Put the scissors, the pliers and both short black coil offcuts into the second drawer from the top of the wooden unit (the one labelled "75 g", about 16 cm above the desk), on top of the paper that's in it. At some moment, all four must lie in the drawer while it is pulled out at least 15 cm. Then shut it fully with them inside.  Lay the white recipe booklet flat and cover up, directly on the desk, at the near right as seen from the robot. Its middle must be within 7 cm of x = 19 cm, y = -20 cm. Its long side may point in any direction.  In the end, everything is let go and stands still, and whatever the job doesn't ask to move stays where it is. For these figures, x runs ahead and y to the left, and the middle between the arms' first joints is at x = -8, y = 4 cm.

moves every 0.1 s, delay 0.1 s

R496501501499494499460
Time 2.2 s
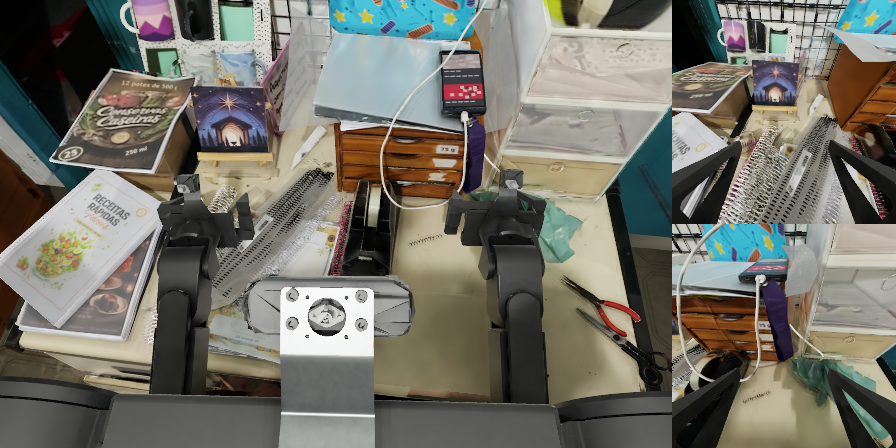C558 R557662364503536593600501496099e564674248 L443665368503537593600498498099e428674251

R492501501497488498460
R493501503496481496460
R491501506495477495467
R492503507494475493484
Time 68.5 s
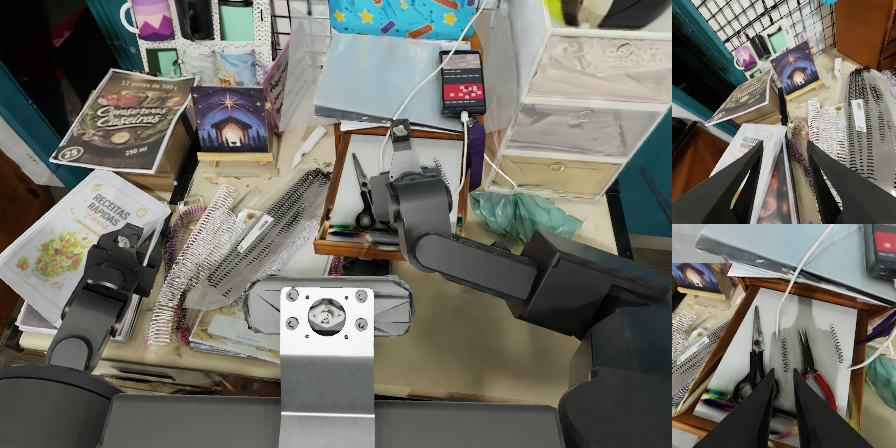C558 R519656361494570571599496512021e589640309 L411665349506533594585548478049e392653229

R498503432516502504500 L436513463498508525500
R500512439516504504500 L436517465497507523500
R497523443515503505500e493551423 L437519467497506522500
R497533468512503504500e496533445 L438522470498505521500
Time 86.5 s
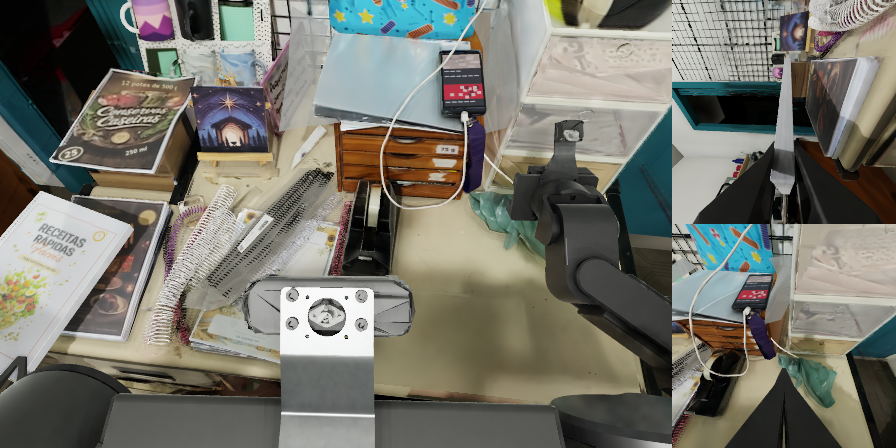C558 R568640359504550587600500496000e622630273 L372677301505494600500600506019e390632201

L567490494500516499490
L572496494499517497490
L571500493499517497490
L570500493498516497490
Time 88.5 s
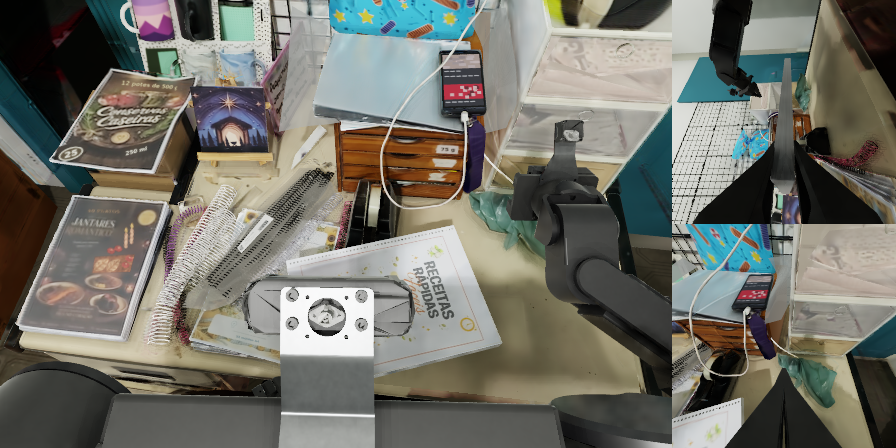C558 R568640359504550587600500496000e622630273 L494674293585498553500600504019e412654206

L574501492498508495490
L572503491498508495490
L561512490498506495490
L551522489498504496490
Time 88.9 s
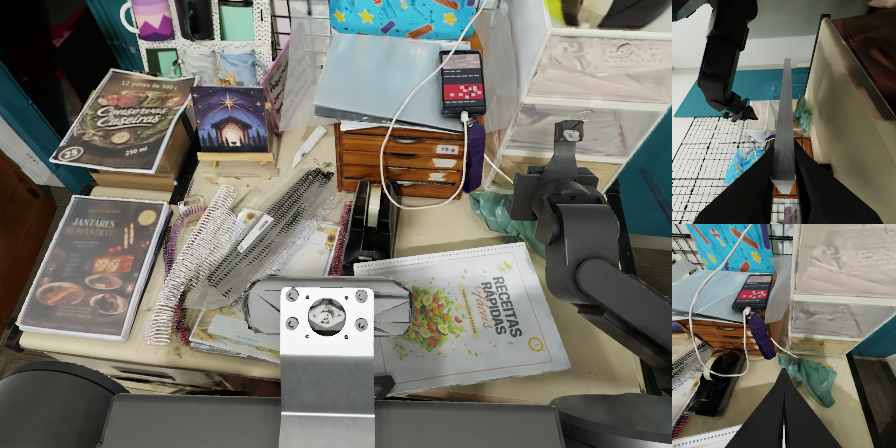C558 R568640359504550587600500496000e622630273 L517677291589497545501600504019e424663211

L536532489497502497490
L527537488497501497490
L521536488497500497490
L520535488497500498490
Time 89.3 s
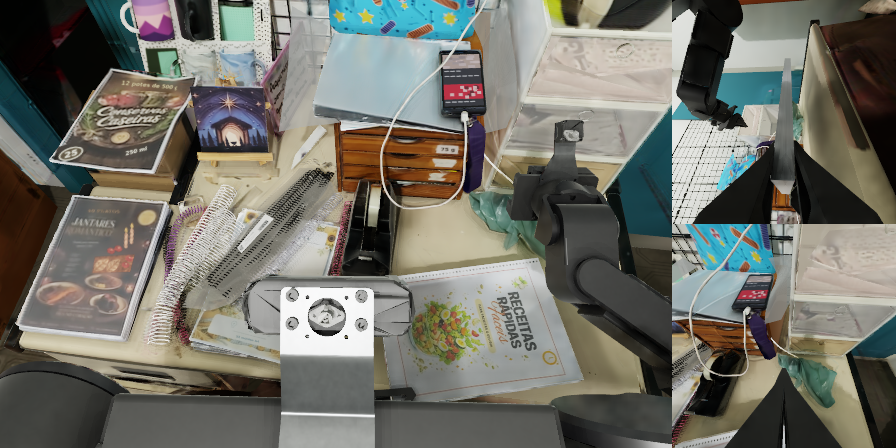C558 R568640359504550587600500496000e622630273 L523691289589496546502600504019e430666216

L520530488497500498490
L521525489498501498490
L521516491498501497490
L521509493498502497490
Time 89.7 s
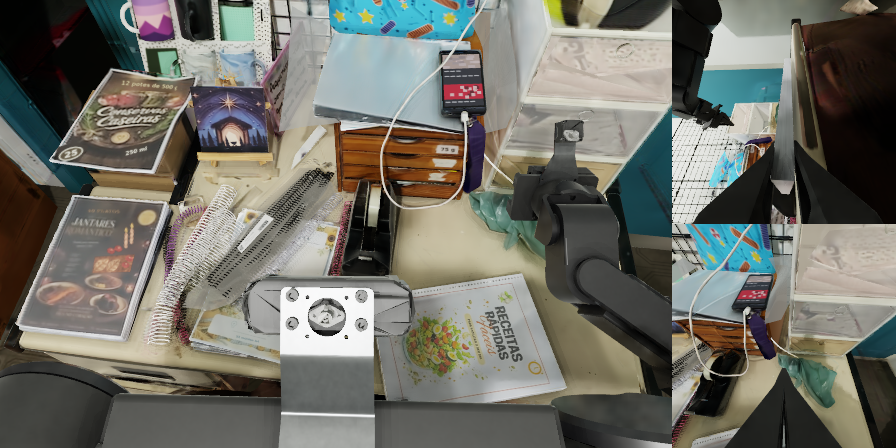C558 R568640359504550587600500496000e622630273 L523705288588498548501600503019e431669221

L521506493498502498490
L520508492498502498490
L519506491497502498490e507504507
L518503491497502499490e506503505
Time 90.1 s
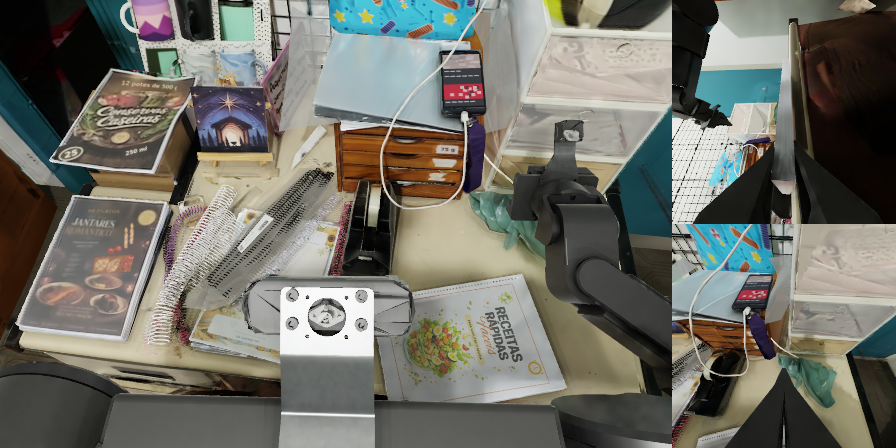C558 R568640359504550587600500496000e622630273 L524707288587496548502600504019e432670223

L517502490497503499490
L515502488497503499490
L515502488497502499490
L514502488497502499490
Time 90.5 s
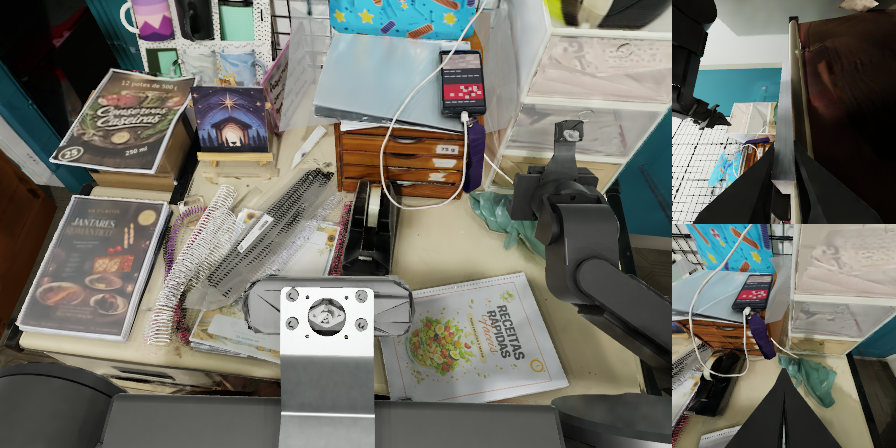C558 R568640359504550587600500496000e622630273 L525707289587496549502600504019e433670225

L513502489498503500490
L511502490498502500490
L509501492
L505501494
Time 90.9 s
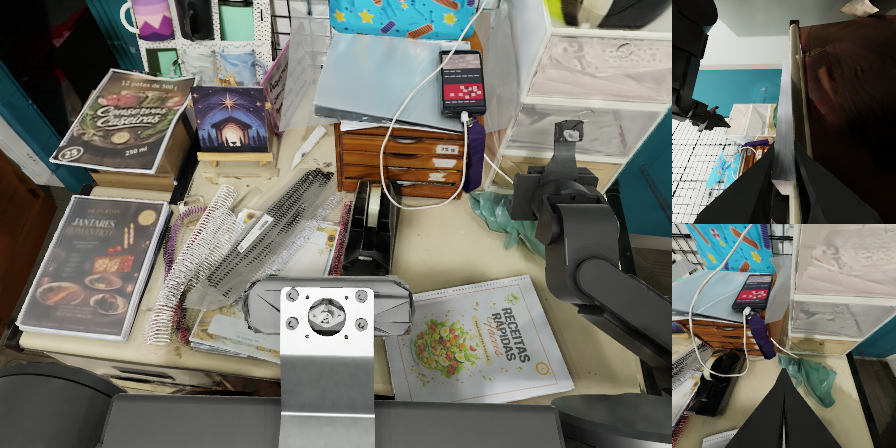C558 R568640359504550587600500496000e622630273 L527707287588496548503600502018e434671225

L502502495
L500502497
L500501498
hold
L500501498
L500501498
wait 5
L500501499500500500533
L500500499500500500533
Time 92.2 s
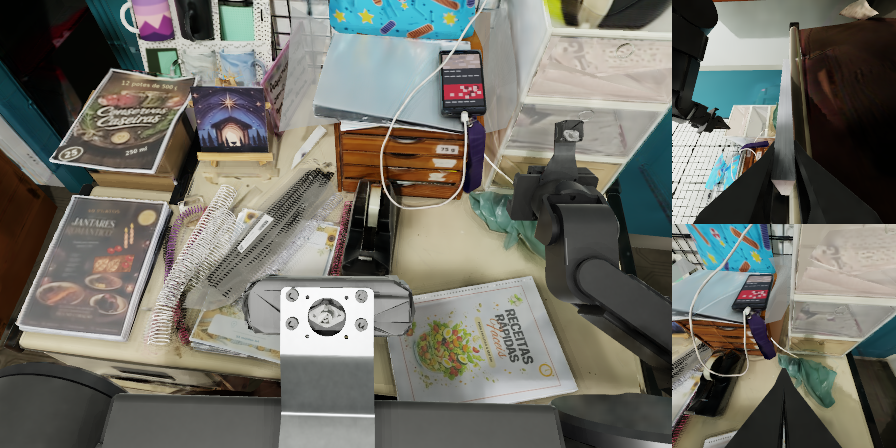C558 R568640359504550587600500496000e622630273 L528707287588496547503600502020e434671225

L489500495499500499528
L476501493499499500509
L466502489
L460503487
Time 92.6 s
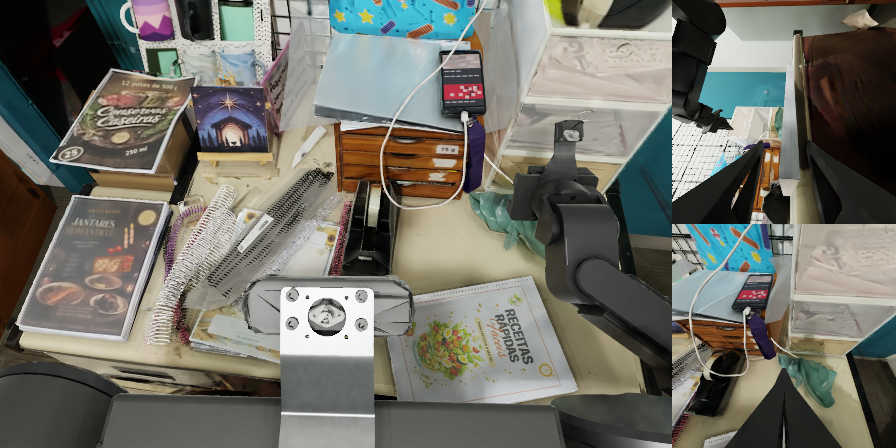C558 R568640359504550587600500496000e622630273 L526706283589495546505600501049e432669222

L459496489
L459489492
L463484495
L468484497
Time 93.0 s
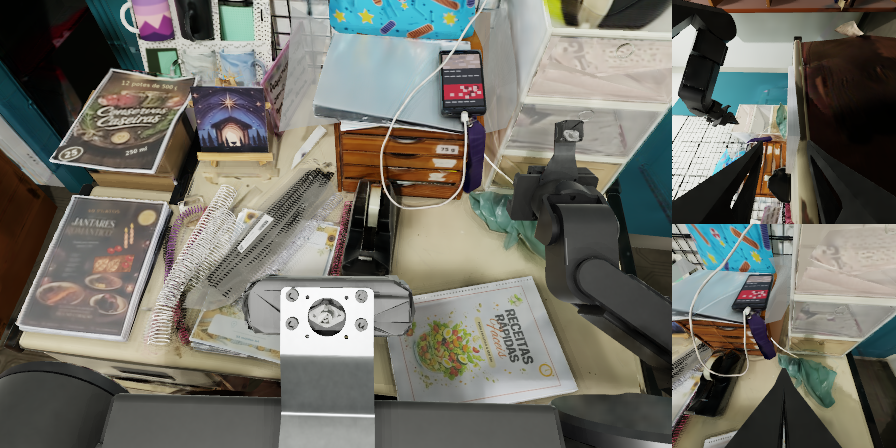C558 R568640359504550587600500496000e622630273 L514704276589496546504600500050e422665217

L479490503
L486496506e487497503
L491501507
L491501507
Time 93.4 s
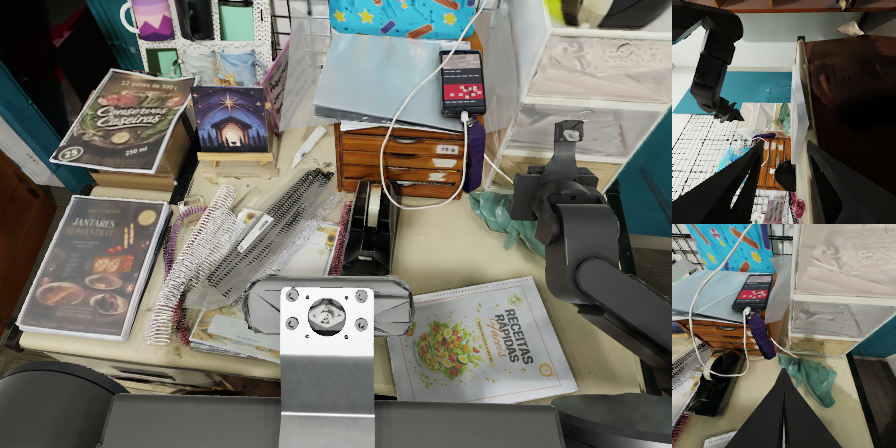C558 R568640359504550587600500496000e622630273 L509700275589496546504600501050e417661214

L493501507
L493501508
L494501506
L496500506
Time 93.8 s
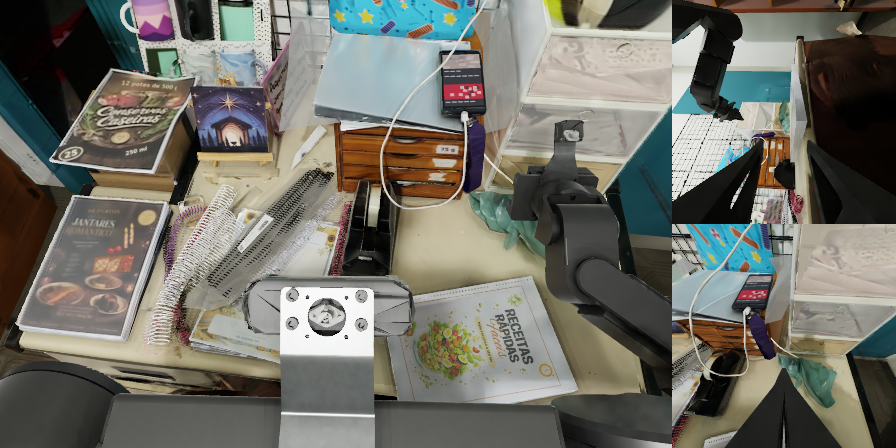C558 R568640359504550587600500496000e622630273 L508701275589496546504600500050e416661214

L498499506
L498499504
L499500502
hold
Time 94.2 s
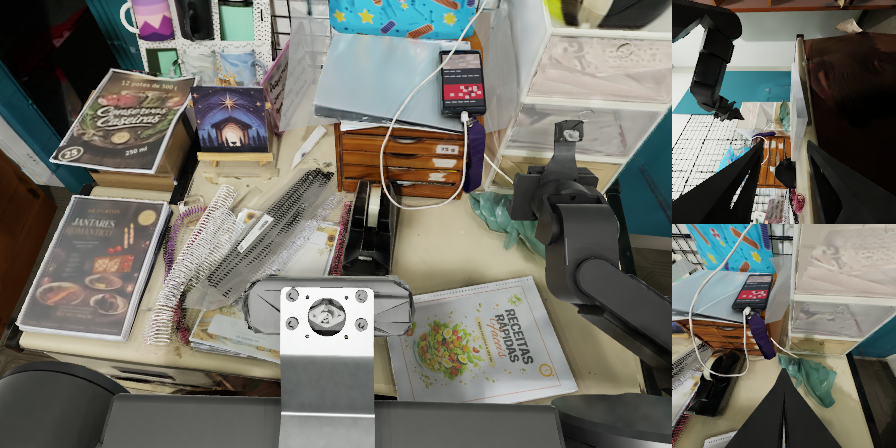C558 R568640359504550587600500496000e622630273 L507701276588496546504600501050e415661215

hold
hold
hold
hold
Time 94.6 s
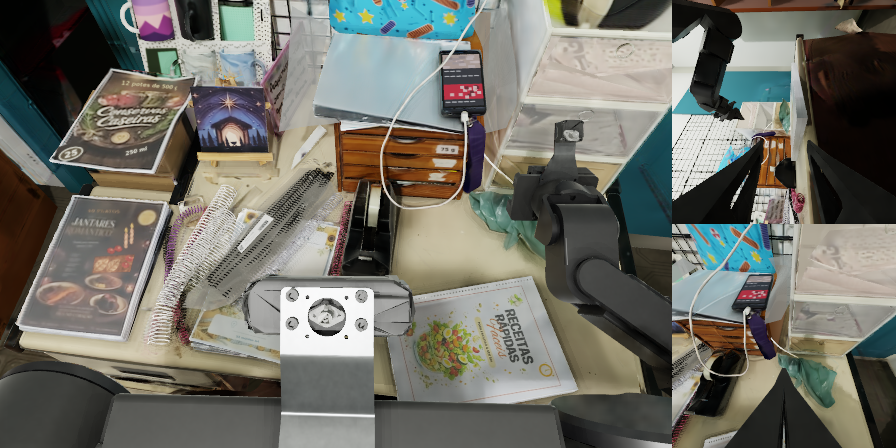C558 R568640359504550587600500496000e622630273 L507701276588496546503600501050e415661215

hold
hold
hold
hold
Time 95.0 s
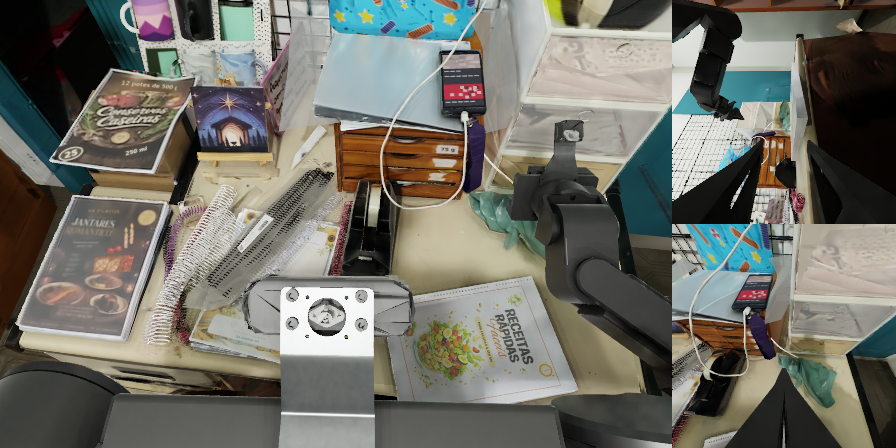C558 R568640359504550587600500496000e622630273 L507701276588496546504600501050e415661215

hold
hold
hold
hold
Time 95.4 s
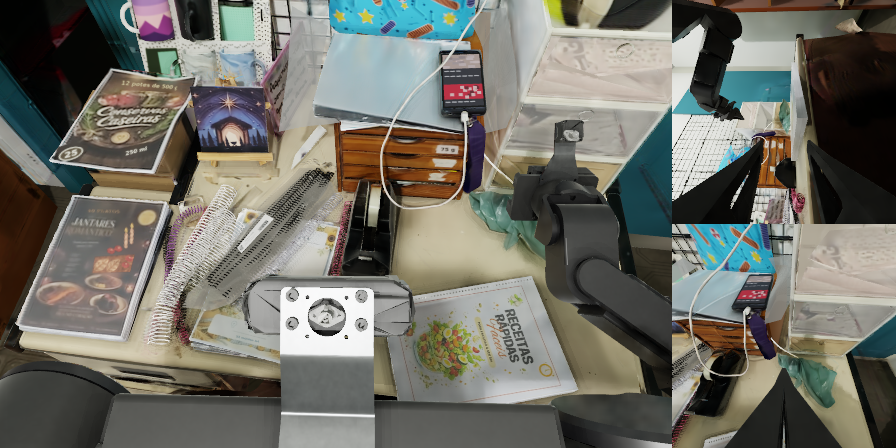C558 R568640359504550587600500496000e622630273 L507701276588496546504600501050e415661215

done
